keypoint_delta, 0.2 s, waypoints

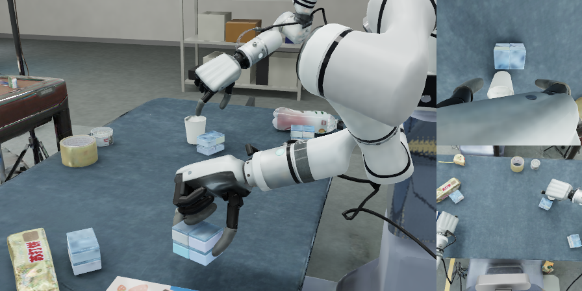R -20 353 1178, -19 97 17, -69 0 -73, 78, tips -2 82 137, -10 147 143, -16 84 81, -32 81 71, -50 77 73. L -32 396 612, -15 96 -22, -82 1 57, 63, tips 12 88 128, 29 141 143, 29 87 84, 40 81 67, 53 86 53. Camera 474, 0 36 93, 100 0 0

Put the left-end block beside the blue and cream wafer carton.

R500500500504500504496500496t500500500i500500500l500500500 L494514477517500477507500518t500500500
